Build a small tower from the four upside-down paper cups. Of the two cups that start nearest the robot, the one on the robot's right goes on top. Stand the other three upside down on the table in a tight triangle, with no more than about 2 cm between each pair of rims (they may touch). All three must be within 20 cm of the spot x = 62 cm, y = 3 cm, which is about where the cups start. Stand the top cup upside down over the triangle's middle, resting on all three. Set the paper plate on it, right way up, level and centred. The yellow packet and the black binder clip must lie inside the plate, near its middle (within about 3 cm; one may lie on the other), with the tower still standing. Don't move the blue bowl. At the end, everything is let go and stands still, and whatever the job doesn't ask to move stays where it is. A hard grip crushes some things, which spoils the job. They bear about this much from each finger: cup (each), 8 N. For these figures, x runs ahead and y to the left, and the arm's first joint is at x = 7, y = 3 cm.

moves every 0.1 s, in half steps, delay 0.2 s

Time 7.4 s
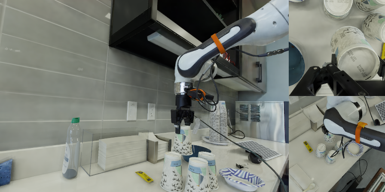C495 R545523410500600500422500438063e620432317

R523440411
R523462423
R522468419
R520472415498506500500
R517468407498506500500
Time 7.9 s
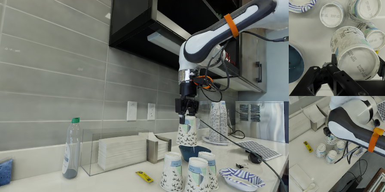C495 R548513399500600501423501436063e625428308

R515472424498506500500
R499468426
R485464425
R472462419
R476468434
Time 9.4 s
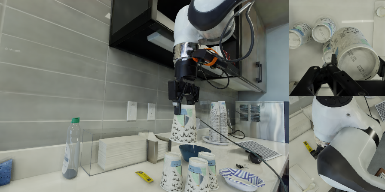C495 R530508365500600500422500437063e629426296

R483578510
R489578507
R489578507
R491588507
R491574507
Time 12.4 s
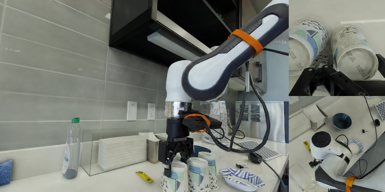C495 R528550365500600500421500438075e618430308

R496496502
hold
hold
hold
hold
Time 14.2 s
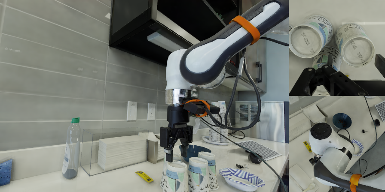C495 R534535371502600500426501432075e623428303

R584504512498484502500
R582514510498484504500
R582516512500482504500
R591518519501480506500
R574512515503484508500
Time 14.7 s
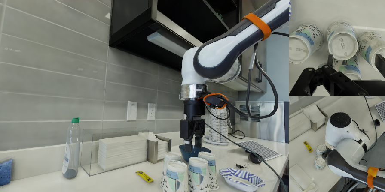C495 R550535376503600499434501425075e629427299

R577512519503484508500
R579512519503482508500
R587516524503480508500
R571512518503484508500
R573514519505484507500
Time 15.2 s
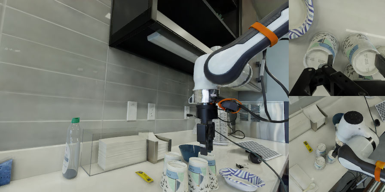C495 R564538381503600498441500419074e633426297

R575514523505482507500
R584516528505480507500
R569512522505484505500
R570514528507484505500
R573514534507482505500
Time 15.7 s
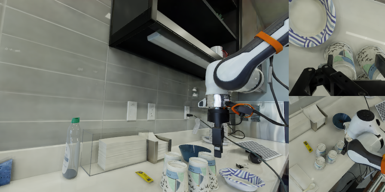C495 R576541387502600497448498415075e635426297

R581518540507478505500
R566514532506482503500
R565516540506482503486
R564520547506482503486
R569524558506480503488
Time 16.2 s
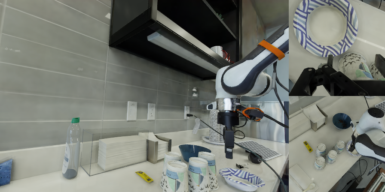C495 R588543393501600497456498410067e637426298

R556522550506484501500
R555524558506482501500
R553522568506480501500
R556522580504478502500
R547518569504482502500
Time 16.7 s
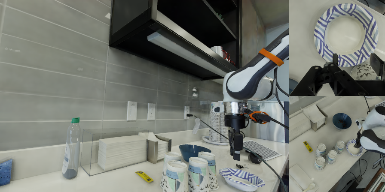C495 R599546401500600498464498407060e636427303

R547520573504482502500
R546522577504482502500
R551522587504480502500
R539520572504484503500
R539522574504484503500
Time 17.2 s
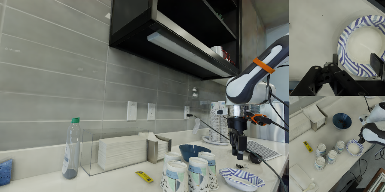C495 R609549413502600498474499403060e634428311

R542522578504482503500
R549522585504480503500
R539518572502486504500
R541520574502486504500
R544522577502484504500
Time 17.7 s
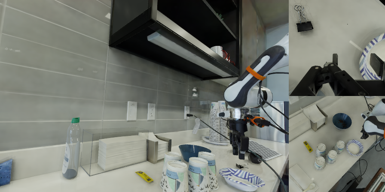C495 R616551423502600498482499402060e632430319

R546522579502482504500
R543520569502484504500
R536522560502486504500
R528524551502488504500
R523522543502488502500
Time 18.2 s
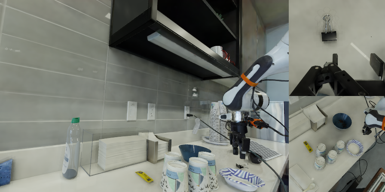C495 R625555435501600499491499400060e630434328

R521520538502490502500
R516516534502492504500
R514514531502492504500
R513512527502494504500
R513512525502494504500
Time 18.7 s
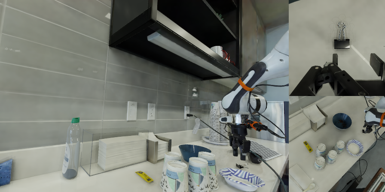C495 R628558439502600499495499400060e630437334

R513512525502494504500
R511510523502494504500
R508508519502494504500
R504506514
R501504510
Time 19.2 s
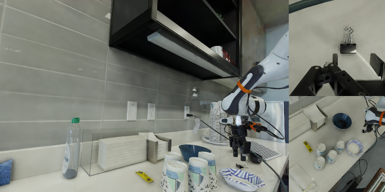C495 R630559442502600499497499400060e630439336

R501502508
R501502508
R501502508
R501502506
R500502504
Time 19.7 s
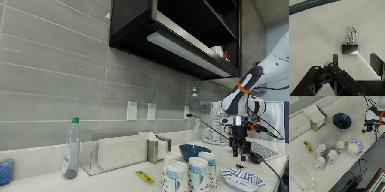C495 R630560442500600499499499400060e630439337

R498502504
hold
hold
hold
hold
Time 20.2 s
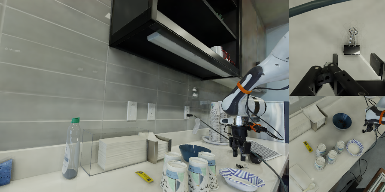C495 R630560443500600500499500400060e630439337

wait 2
R502516500500498500500
R504534500500494500500
R504548500
R504556498
R503548496
R501536494
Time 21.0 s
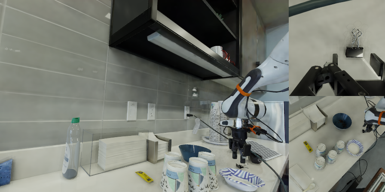C495 R630565444500600500501500400060e630441339

R501518494
R499506492
R499500492
R499498492
R499498492
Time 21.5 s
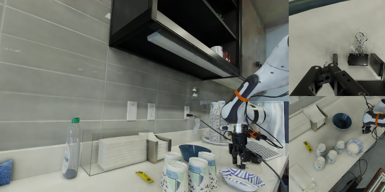C495 R631570444500600500501500400060e629443342

R499498492
R499498492500500500460
R499498492500500500460
R499498492500500500460
R499496494500500500460
R499496492500500500462
R499498492498500500468
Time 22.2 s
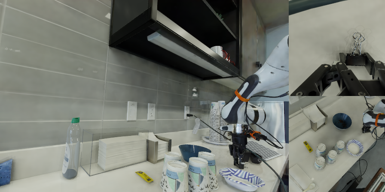C495 R631570444500600500502500400032e629442342

R499480494500500500468
R500464496500500500468
R500432498
R502406496
R503420496
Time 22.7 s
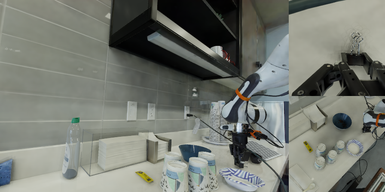C495 R630567444499600501501501400032e630441340

R506444497
R510472499
R512494499495500495490
R514500500495500495490
R510500503497502494490
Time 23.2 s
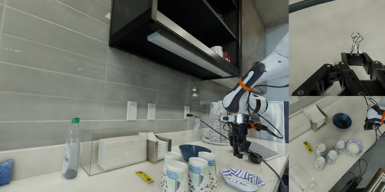C495 R629557443498600501503501400032e631438335

R509500507
R503498508
R499498508
R497500508
R497502506
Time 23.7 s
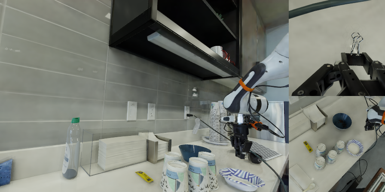C495 R631556442500600500502500400032e631438335

R498504504
R498504504
hold
hold
hold
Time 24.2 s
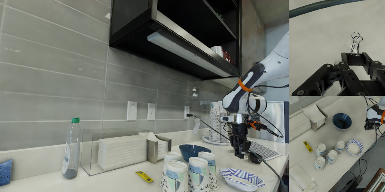C495 R631557443500600500502500400032e631438335

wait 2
R483490474500496500490
R468480452500494500490
R461474440500492502490
R452466421500492502490
R450460407500490502490
R447456398500490502490
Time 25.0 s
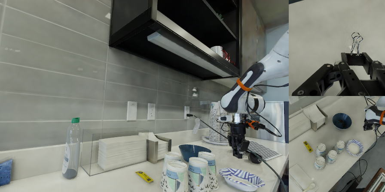C495 R626555440501600499505499400032e630437333

R457464413500492504490
R457464411502492504490
R457464409502490502490
R452462401502490502490
R459468414502492502490
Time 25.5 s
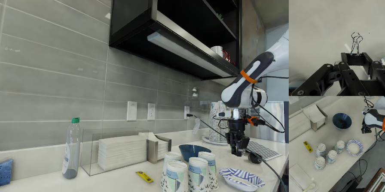C495 R617550428501600499510499401032e631432322

R457466413502492504490
R457468411502490502490
R452466403502490502490
R462472418502492502490
R461486414502490502490
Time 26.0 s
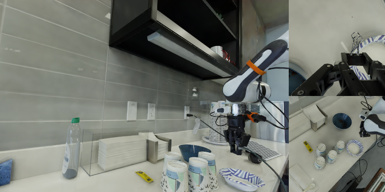C495 R608545416501600498516498401032e634428312

R461502412502490502490
R456514405502488502490
R467512423504492502490
R475534443506492501490
R485556460508492503490
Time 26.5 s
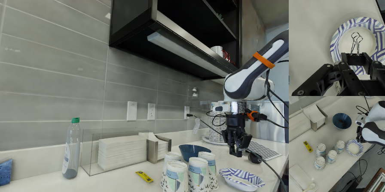C495 R600545403501600496522496402032e635427305

R490576467508490503490
R493568473506492501490
R494566483504490502490
R495558491504490502490
R498552496504490503490
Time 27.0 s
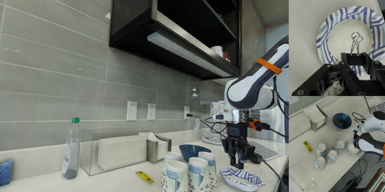C495 R598555398501600498525497403032e634427305

R498548496504492503490
R498540496504492503490
R498534496504492503490
R496524497504492503490
R496522497504494503490
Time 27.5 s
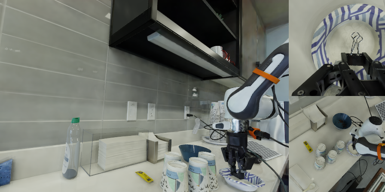C495 R598563398502600498527498404032e632428310

R495520495504494503490
R495522495504494503490
R497522494505494505490
R497516494505494505490
R497512494503496506490
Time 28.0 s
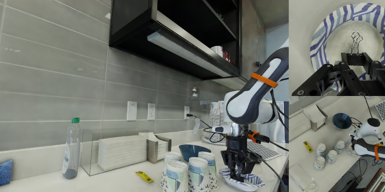C495 R598567398502600498527498404032e631428312

R495506495503496506490
R495504495503496506490
R495504495505496505516
R495504495505496505516
R497504494502496504516
